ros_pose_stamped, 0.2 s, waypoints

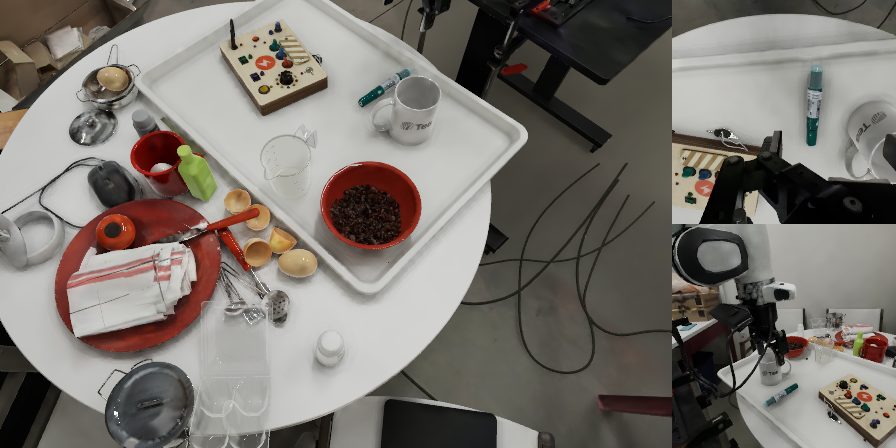R 381 -31 159, 9 1 -100, 3 100 1, 87. Camera 920 393 684, -31 -34 -89, -75 66 0
pose: {position: {x: 0.3814, y: -0.0308, z: 0.1592}, orientation: {x: 0.015, y: 0.999, z: 0.005, w: 0.047}}
gripper: {position: 0.0870}

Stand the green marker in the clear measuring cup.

pose: {position: {x: 0.3859, y: -0.0413, z: 0.1440}, orientation: {x: 0.009, y: 0.999, z: -0.003, w: 0.049}}
